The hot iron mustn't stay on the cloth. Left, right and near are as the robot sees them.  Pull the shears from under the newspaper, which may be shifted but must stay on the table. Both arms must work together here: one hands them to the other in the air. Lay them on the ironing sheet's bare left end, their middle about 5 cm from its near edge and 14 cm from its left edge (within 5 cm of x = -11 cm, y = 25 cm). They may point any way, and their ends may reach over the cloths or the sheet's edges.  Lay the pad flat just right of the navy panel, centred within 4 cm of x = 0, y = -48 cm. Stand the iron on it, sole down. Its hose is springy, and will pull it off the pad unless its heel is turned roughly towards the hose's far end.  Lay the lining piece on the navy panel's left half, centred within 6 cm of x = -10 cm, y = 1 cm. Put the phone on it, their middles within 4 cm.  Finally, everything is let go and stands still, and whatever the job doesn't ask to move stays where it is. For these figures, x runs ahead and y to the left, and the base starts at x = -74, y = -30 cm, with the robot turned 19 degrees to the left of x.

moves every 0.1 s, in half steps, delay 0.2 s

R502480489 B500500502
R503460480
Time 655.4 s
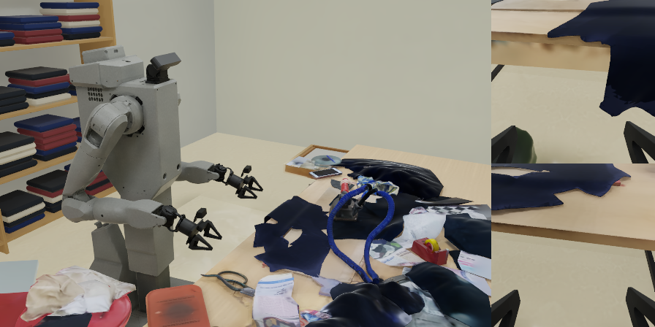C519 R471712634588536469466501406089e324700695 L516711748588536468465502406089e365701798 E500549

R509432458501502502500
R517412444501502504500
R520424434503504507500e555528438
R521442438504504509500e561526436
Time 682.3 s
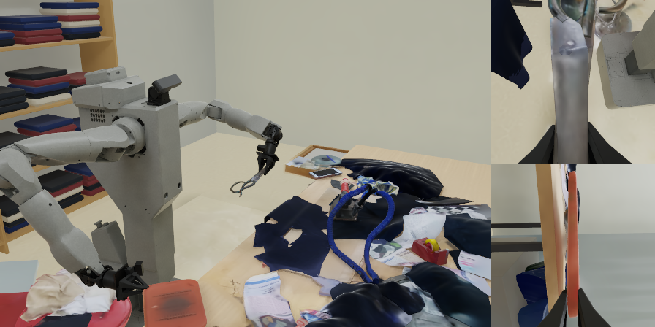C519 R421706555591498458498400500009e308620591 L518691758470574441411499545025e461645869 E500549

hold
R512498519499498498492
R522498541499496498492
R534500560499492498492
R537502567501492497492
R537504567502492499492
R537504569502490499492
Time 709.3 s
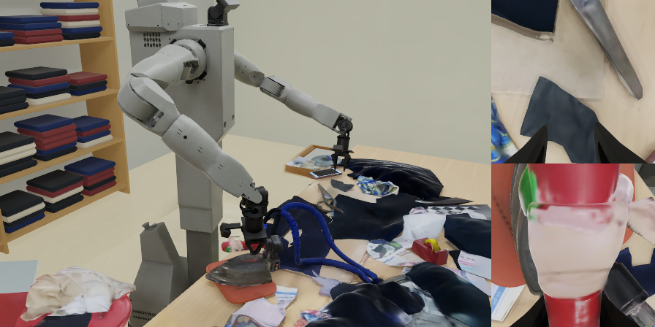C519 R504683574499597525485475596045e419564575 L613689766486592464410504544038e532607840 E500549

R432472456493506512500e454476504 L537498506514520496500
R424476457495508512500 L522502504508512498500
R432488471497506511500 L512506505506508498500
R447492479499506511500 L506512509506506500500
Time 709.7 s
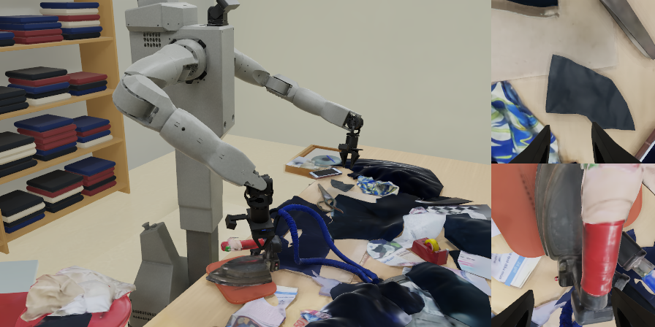C519 R507673569502598521485480597065e416563575 L622686767486596476419503558034e539604832 E500549

R455498481498506509500 L505512509506506500500
R459502480498506507500 L504508505504504501500
R454510484498504509500 L502508501
R449514481498506509500 L501510502
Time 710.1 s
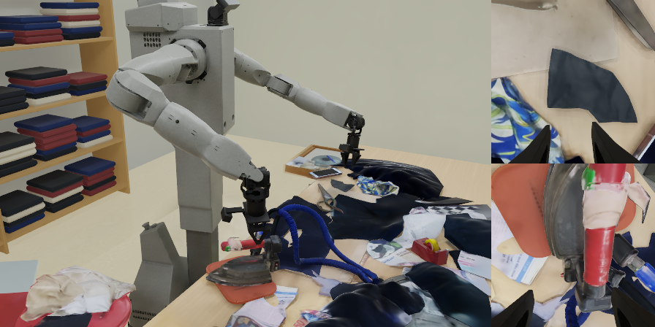C519 R505667567501598521485480597065e412560575 L623687768486597479420502561034e540604831 E500549

R450514483498506509500 L499510502
R454512484498506509500 L499510502
R456514483500506508500 L499508502
R453518482500506508500 L498504501
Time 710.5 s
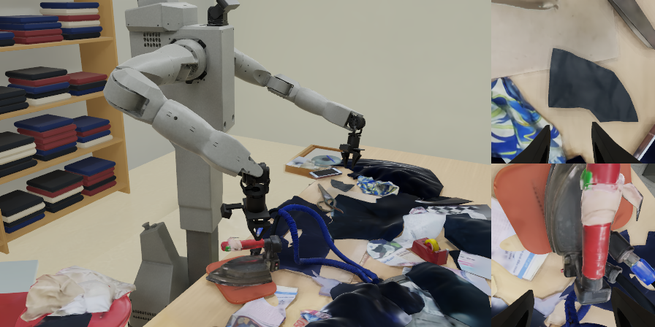C519 R505664566501598520485480597065e411559576 L624687768485597479421501561034e541604831 E500549

R452524482498506509500
R452528484498506509500
R455530486499506511500
R455530487498506509500
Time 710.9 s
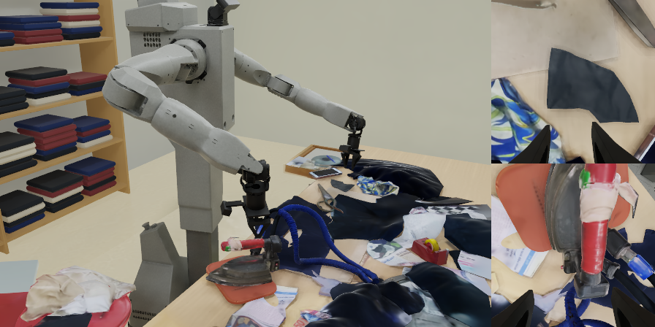C519 R505662566501598521485479597065e410559576 L624688768485597480421501561034e541604830 E500549

R455530486498504509500
R455530486498504509500
R466522491500504506500
R476514494
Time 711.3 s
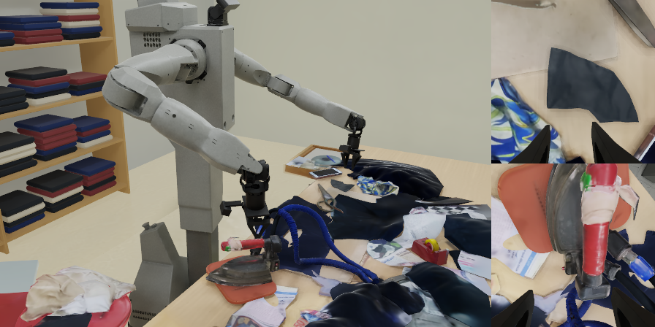C519 R504662566500598520486480597065e410558576 L624688768485597480421501561034e541604830 E500549

R488504495
R496500499
hold
hold
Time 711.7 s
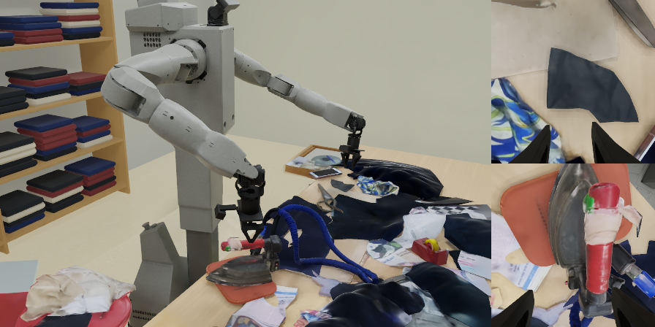C519 R500665565498598520487480597065e409558576 L623688768485597480421501561034e541604830 E500549

L504514493501502498500
L508532485505502496500
L513550473509502493500
L514558461508504492500
L511544464505504495500
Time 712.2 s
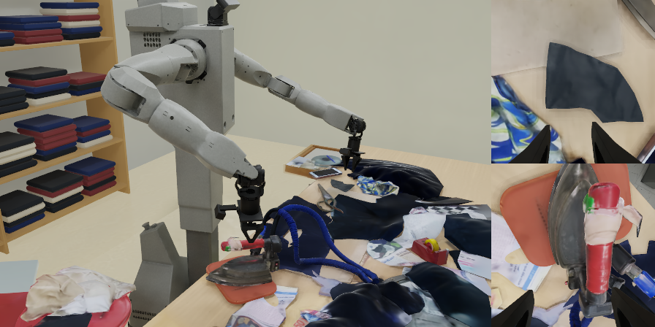C519 R499665565498598520487480597065e409558576 L625693768486598483422500562034e541606827 E500549

L511538472503502495500
L515542477505500495500
L510542491
L502538493
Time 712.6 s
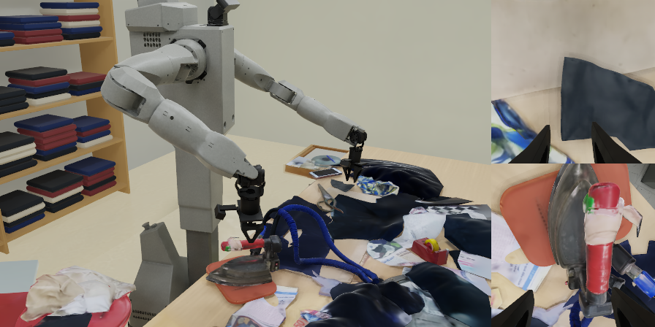C519 R499665565498598520488480597065e409558576 L626703762490599488423500564034e543610818 E500549

L500526494
L499522496
L498512499500500500466
L500504500500500500466
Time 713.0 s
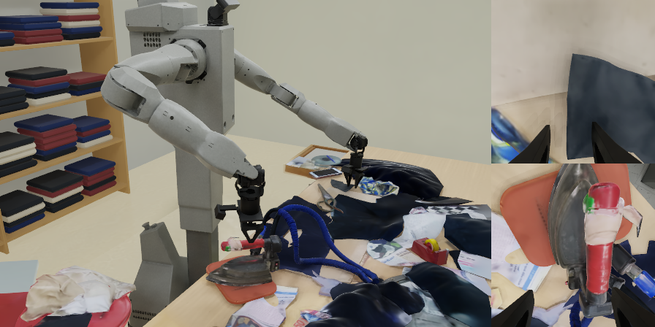C519 R499665565498598520488480597065e409558576 L628710761491599489423500564034e544612812 E500549

L500498500499500498481
L499498498499500498492
L502498501500500500492
L499500498498500501492
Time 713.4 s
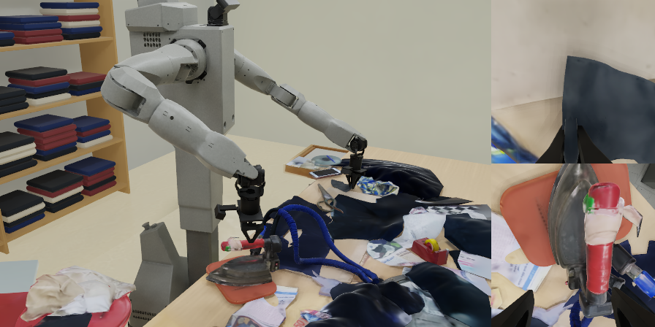C519 R499665565498598520488480597065e409558576 L628711761491599490423500564009e544612811 E500549

L497480505
L494460510496500501492
L491434519493500506492
L491416529491498507492
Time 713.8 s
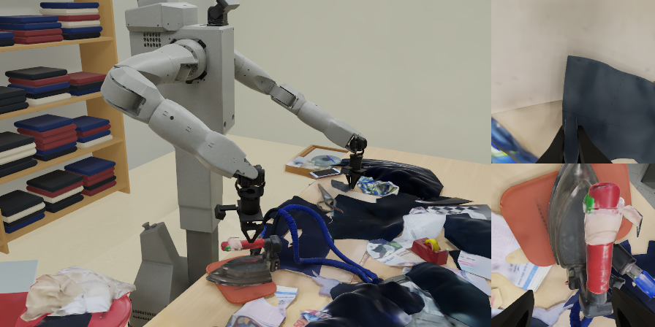C519 R499665565498598520488480597065e409558576 L627710761491599489424500565009e543612813 E500549

L492410531493498504492
L494410531493498504492e485476560
L496428524495500504492e488482541
L496450516495500504492
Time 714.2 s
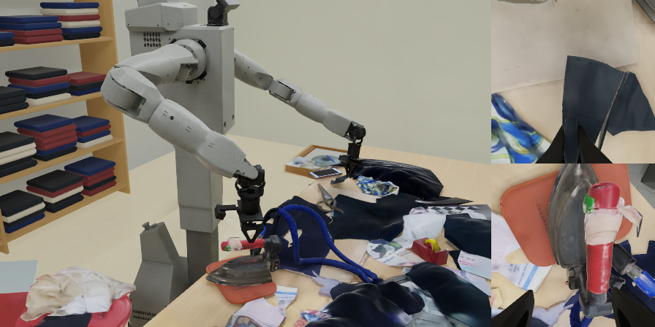C519 R499665565498598520488480597065e409558576 L624695765486598484423500564009e542608824 E500549

L490482509
L496492499
L498496499
L499496498
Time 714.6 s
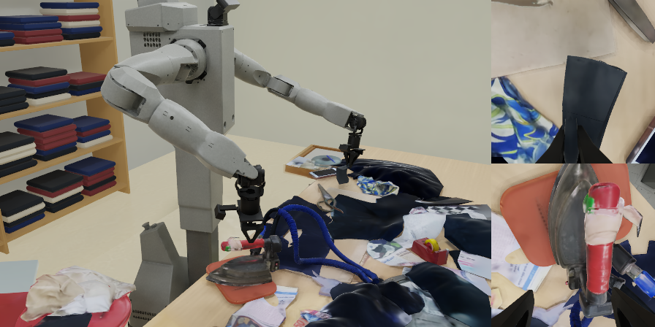C519 R499665565498598520488480597065e409558576 L624687768485597482423500564009e541605830 E500549

hold
hold
hold
hold
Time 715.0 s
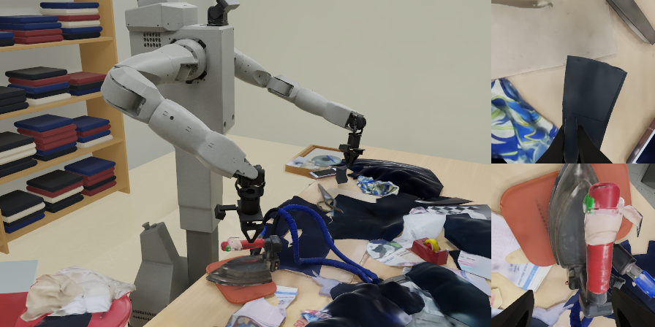C519 R499665565498598520488480597065e409558576 L624687768485597482423500564009e541605830 E500549

hold
L490476494
L480452487498500501492
L464420475495502504492
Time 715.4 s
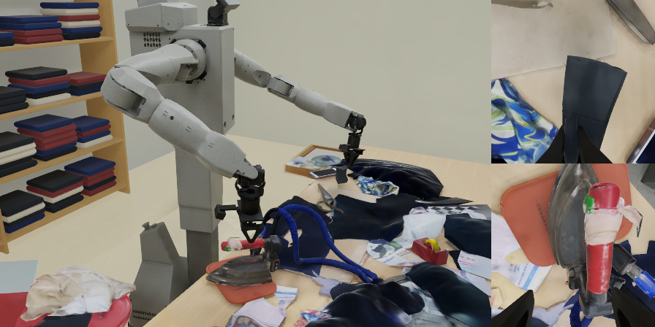C519 R499665565498598520488480597065e409558576 L623686768485597482423500564009e540605830 E500549

L459402478
L445406472497506503492
L431414459497514503492
L433444458498518501492
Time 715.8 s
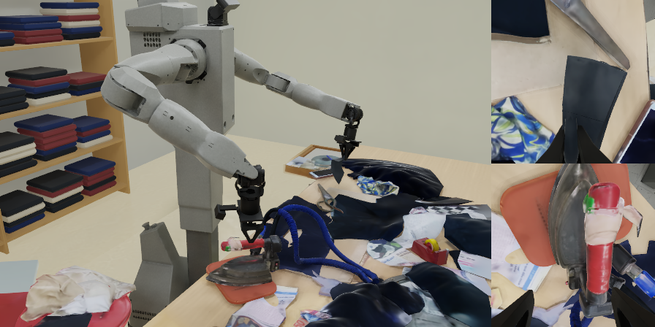C519 R499665565498598520488480597065e409558576 L615673762481596479424499565009e539602836 E500549

L439466459498520499492
L439478461498520501492
L460486476500514500492
L457498479500516500492
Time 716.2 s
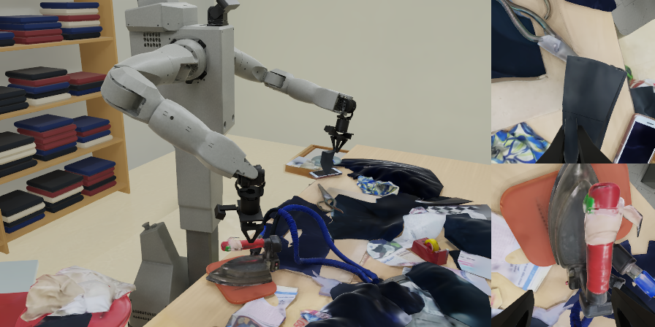C519 R499665565498598520488480597065e409558576 L602662753479595479433501574009e537599840 E500549

L446502471500520500492e504490501
L437504466502524501492e506490498
L457496472502516499492
L467488470499516498492
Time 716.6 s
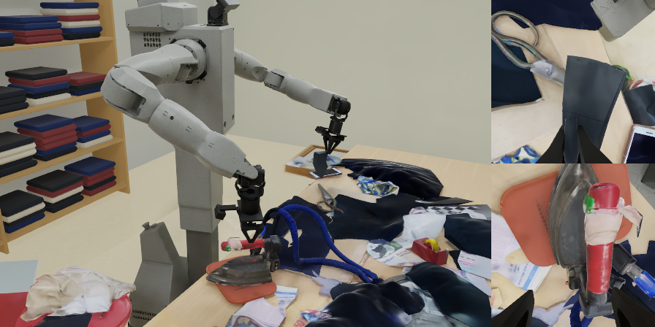C519 R499665565498598520488480597065e409558576 L591663748475595483443499582009e537599841 E500549

L455492465499520498492
L441498458499524498492
L453500465500518500492
L457502466500518500492e515490486
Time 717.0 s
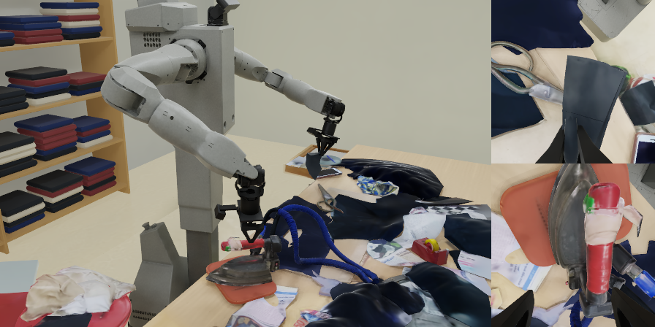C519 R499665565498598520488480597065e409558576 L582662742473595486453500588009e538599840 E500549

L454506461499520498492e518490483
L451502451499522498492
L470490458497514497492
L475502453498510499492
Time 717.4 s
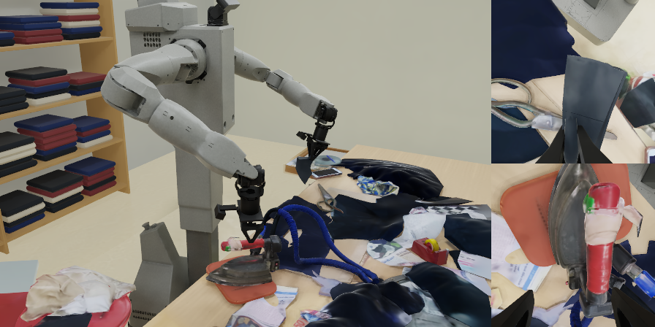C519 R499665565498598520488480597065e409558576 L571665735470595491466498594009e540600837 E500549

L473516445500510500492
L470524438502512499492e523508448
L476514449499508498492e522498461
L492510446
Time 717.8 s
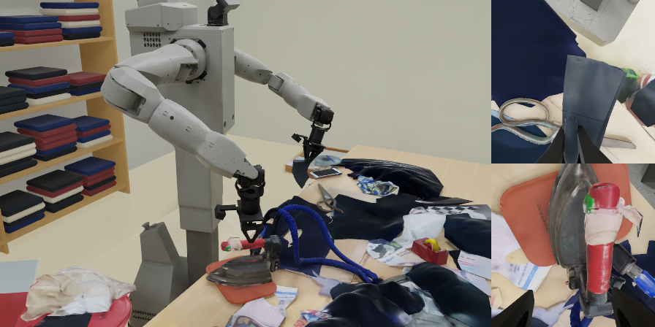C519 R499665565498598520488480597065e409558576 L565667726470595492474500596009e542602831 E500549

L504514441499500496492
L500526434
L491518444
L490522447
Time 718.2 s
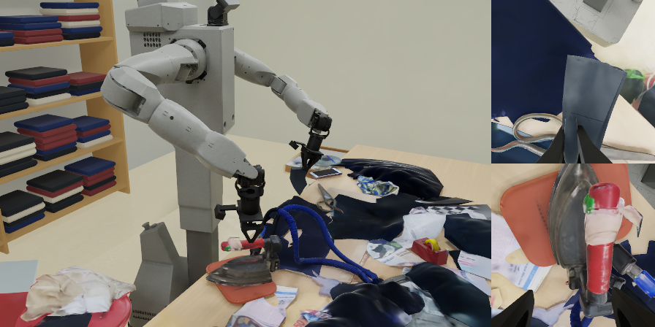C519 R499665565498598520488480597065e409558576 L563671716471595493476500597009e545604822 E500549

L497532445e512508447
L498544440501500498492e512510437
L495524452
L498522449500500494492
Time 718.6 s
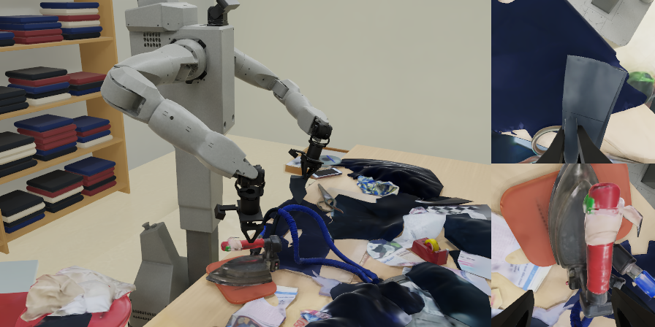C519 R499665565498598520488480597065e409558576 L561678705471595493477499597009e547608812 E500549

L500534448500500492492
L502548446502500491492
L493534460
L490534455501500496492
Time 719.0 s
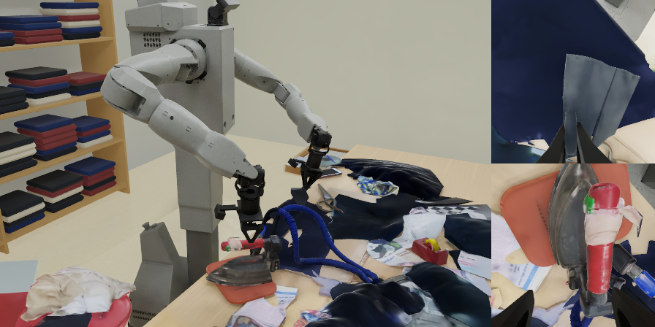C519 R499665565498598520488480597065e409558576 L561684696475597494477500597009e548611802 E500549

L494542450500500492492
L500552448502498491492
L489536460
L488532456501502496492
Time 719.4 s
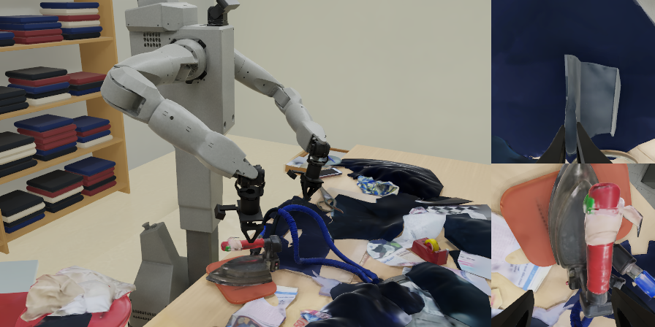C519 R499665565498598520488480597065e409558576 L561693687479598494477501597009e546614793 E500549

L494536448502502493492
L501542452502498493492
L494530448
L490522457
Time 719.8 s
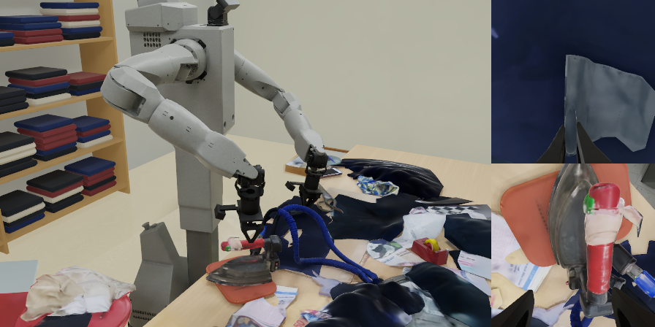C519 R499665565498598520488480597065e409558576 L560701679482598496477500597009e544617783 E500549

L492516463
L496512472501502498492
L499508480
L499506482
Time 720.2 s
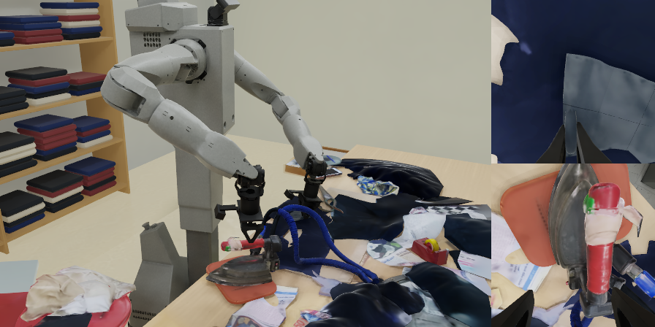C519 R499665565498598520488480597065e409558576 L558705671483598496477500597009e542619774 E500549

L502504483
L500504484
L498504484
L498506484
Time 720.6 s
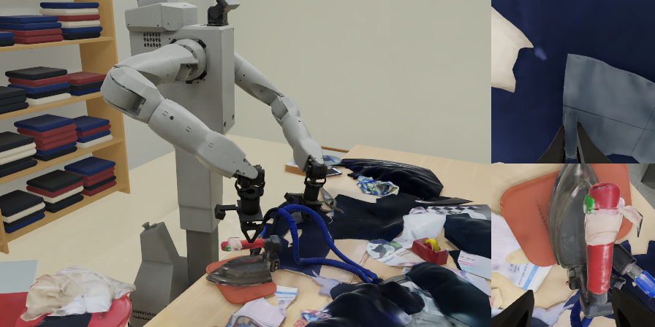C519 R499665565498598520488480597065e409558576 L558707667483599496477500597009e541620770 E500549

L499504488
L500500494499500498522
L500500500499500498522
L501500502499500498518
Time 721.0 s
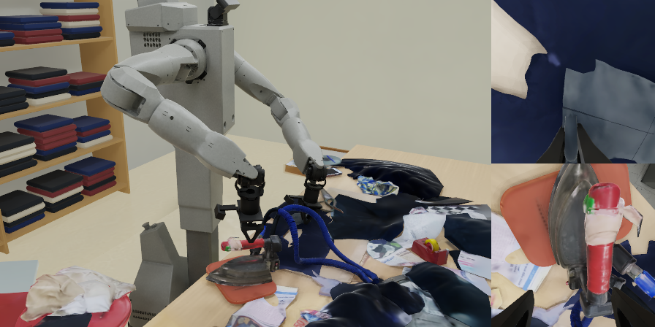C519 R499665565498598520488480597065e409558576 L558708665483599496477500597010e541620767 E500549

hold
hold
hold
hold
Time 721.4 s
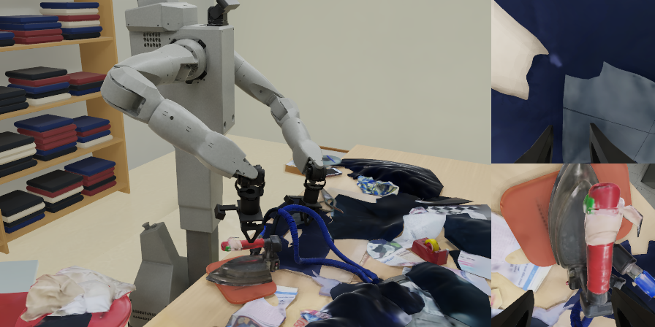C519 R499665565498598520488480597065e409558576 L558708665484599496477500597029e541620767 E500549

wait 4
L501474504500500500540
L505452509500500500540
L517440545500500500540
L533436576500498500527
L542450592502496499515
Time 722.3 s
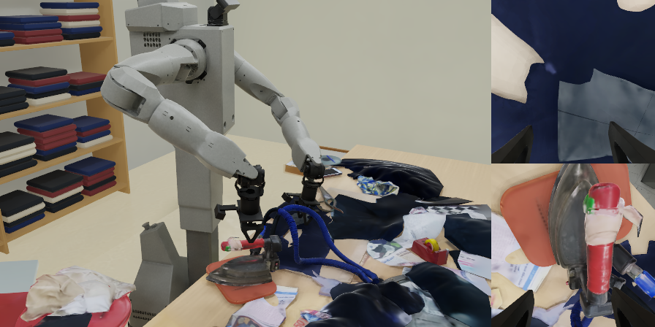C519 R499665565498598520488480597065e409558576 L556704666484599496479500598069e542619770 E500549

L541468588502496499505
L530472579
L517478547
L517484545499500498500
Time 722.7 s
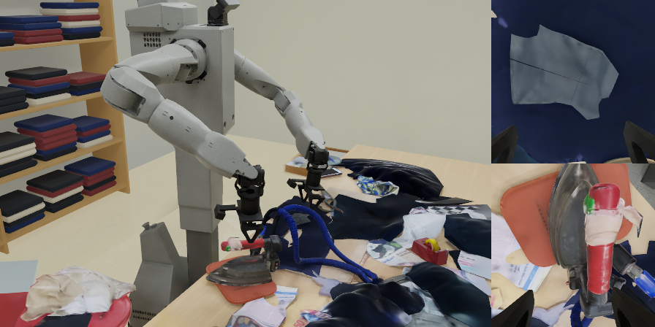C519 R499665565498598520488480597065e409558576 L563696682484599496477500597089e546615785 E500549

L519482553e496494555
L523482570498498499500e492492571
L524492558
L519502561502496499500
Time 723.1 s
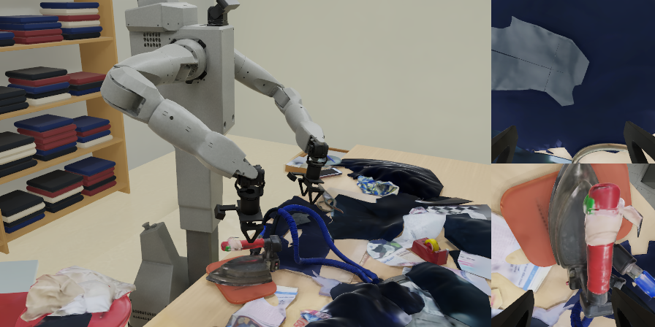C519 R499665565498598520488480597065e409558576 L564692690485599494478502597089e547613795 E500549

L515500562499498498500
L517496570499498496500
L517500555
L522502558
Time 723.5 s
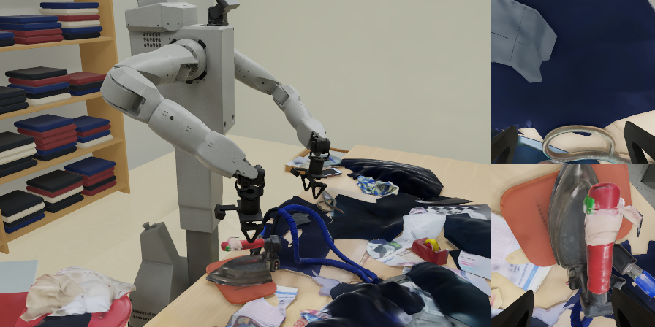C519 R499665565498598520488480597065e409558576 L568692701486599494475503597089e546612806 E500549

L521498563499496498500
L522498571
L517500555
L520500557499496498500e483494544
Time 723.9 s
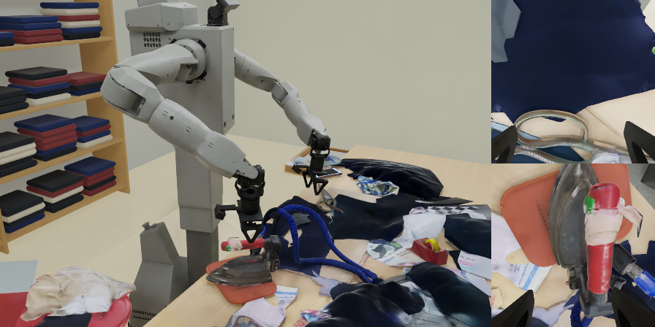C519 R499665565498598520488480597065e409558576 L571692713488599494474503596089e544610815 E500549

L521498561e479492551
L518500572498496499500
L516502558
L518502557
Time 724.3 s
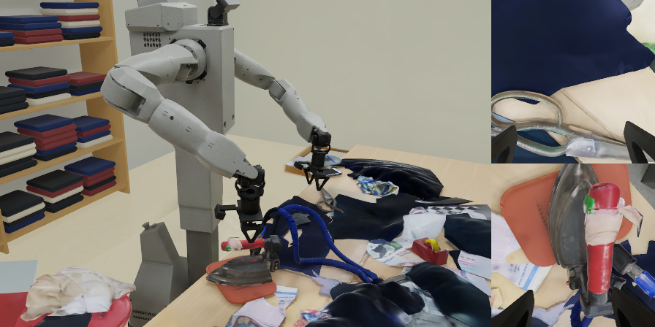C519 R499665565498598520488480597065e409558576 L575692723489599492472505596089e541608824 E500549

L519498561499498496500
L521498571
L516498558
L520498559501496498500
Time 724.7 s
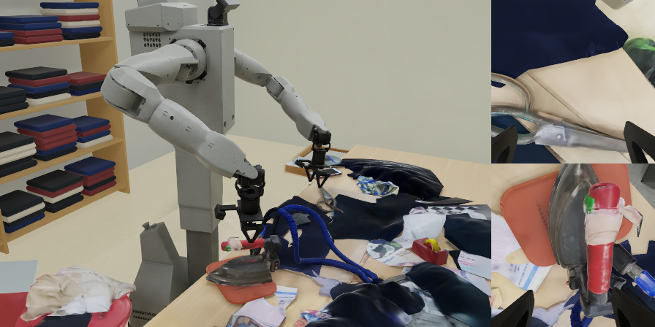C519 R499665565498598520488480597065e409558576 L578693734491599491471506595089e538606832 E500549

L523496560499496496500
L523496570498496499500
L517498555
L518498557501496498500
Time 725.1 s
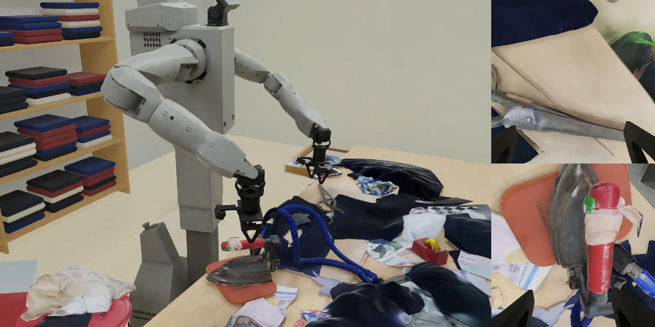C519 R499665565498598520488480597065e409558576 L581694745492599491469507595089e536603839 E500549

L521498563499496496500
L522498573e471486539
L518498557e479492529
L514502560502496499500
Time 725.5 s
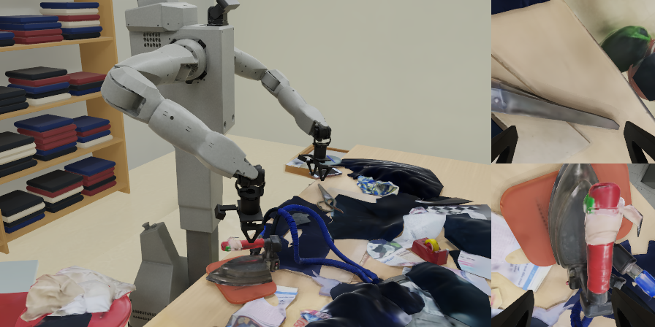C519 R499665565498598520488480597065e409558576 L585694756494599490468508594089e532600846 E500549

L513504563499496498500
L520500573
L516498558
L518498559501496498500
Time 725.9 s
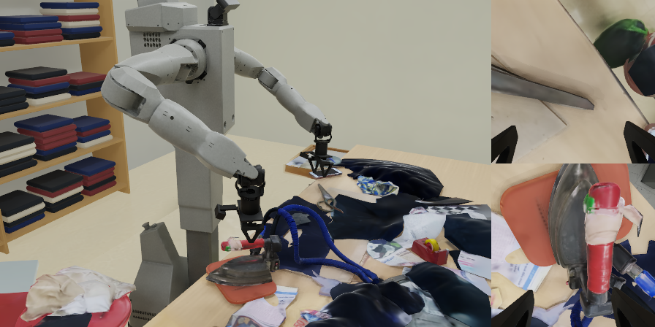C519 R500665565498598520487480597065e409558576 L588694767496599488466509594089e529597852 E500549

L521498563
L520498573499496498500
L515498556
L518498559501496498500
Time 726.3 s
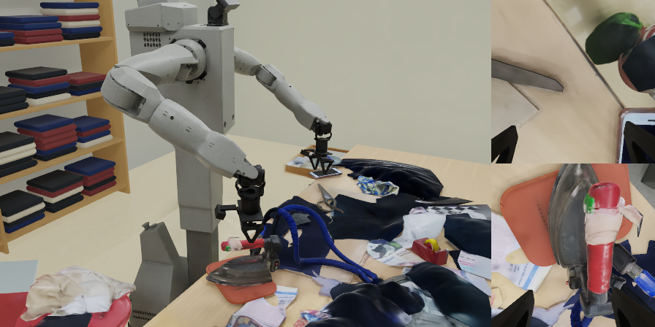C519 R500665565498598520487480597065e409558576 L591695778497599488465510593089e526594856 E500549

L522496565499498496500
L524498572499496496500
L515496556e481492515
L517496555e483494515
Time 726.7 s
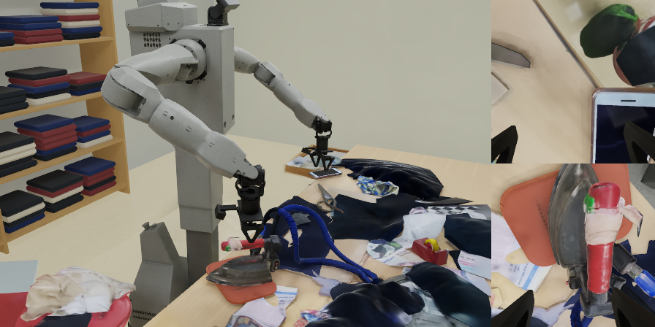C519 R500665565498598520487480597065e409558576 L594696789499599487463511592089e523591860 E500549

L511500549500498500500
L506504546
L509500541499498498500
L511498541
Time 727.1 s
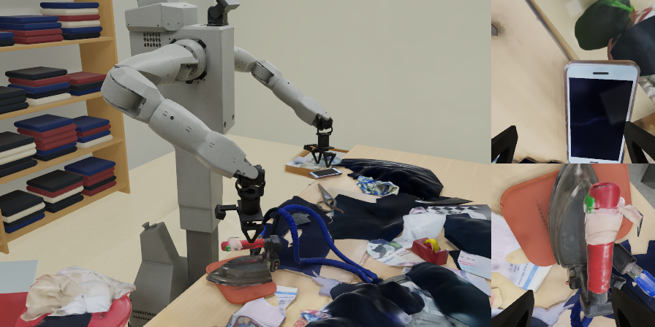C519 R500665565498598520487480597065e409558576 L598695799501599487462512592089e520590863 E500549

L507496527
L505496519
L506496515
L507498517500498500500
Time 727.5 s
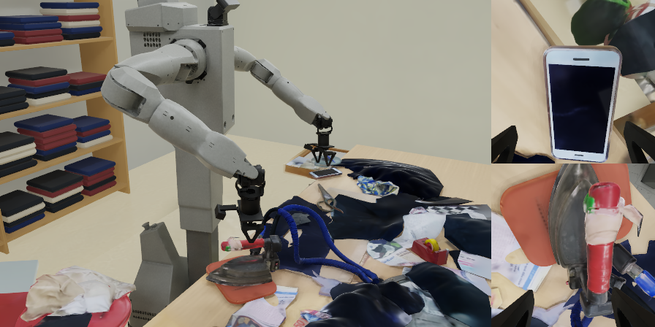C519 R500665565498598520487480597065e409558576 L599696805502599488461512591089e519589864 E500549

L506498521
L506496521
L505496519
L506496515
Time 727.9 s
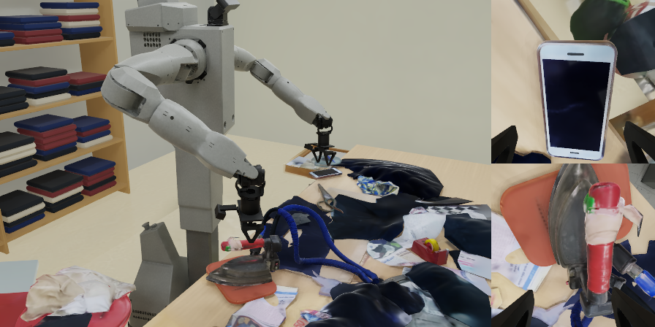C519 R500665565498598520487480597065e409558576 L600696807502599487460512591089e519589865 E500549

L505496509
L501496504
L501496502
L503494503
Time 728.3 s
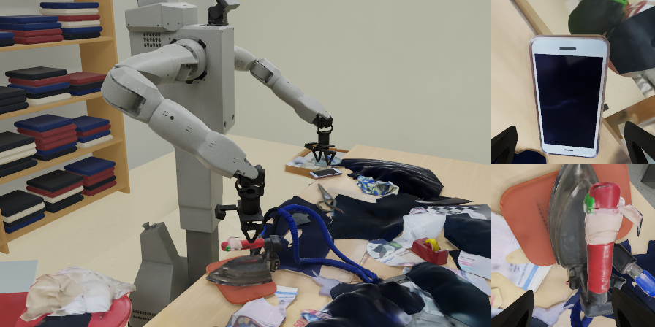C519 R500665565498598520487480597065e409558576 L600696809502599488460512591089e518589865 E500549

L501496504
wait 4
L506512498
L510528497498502499500
L512542497
L505548488498504501500
L499542490
L498534492
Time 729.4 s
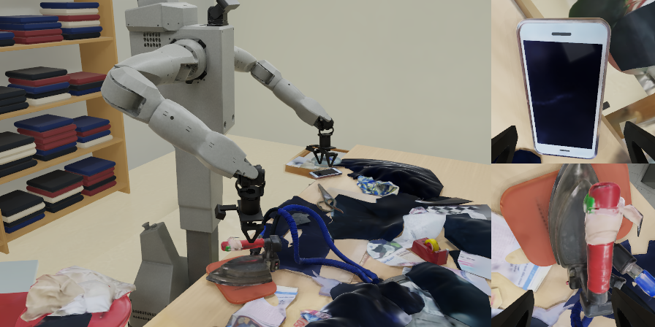C519 R500665565498598520487480597065e409558576 L603701811503599487461513591089e519591863 E500549

L504518484
L508508475
L507510479
L502520485
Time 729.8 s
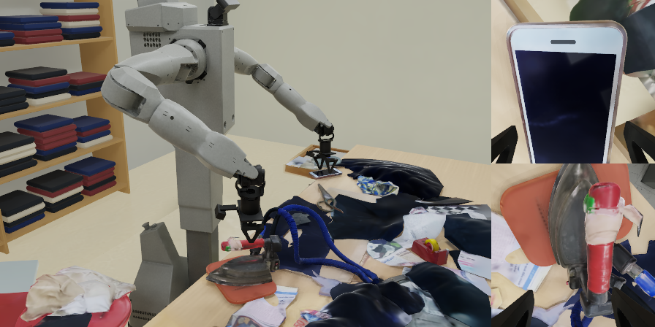C519 R500665565498598520487480597065e409558576 L603707809502599487462513591089e521595860 E500549

L502516493507500502500
L501510498514500506500
L500504492517500508500
L505500486514500505500
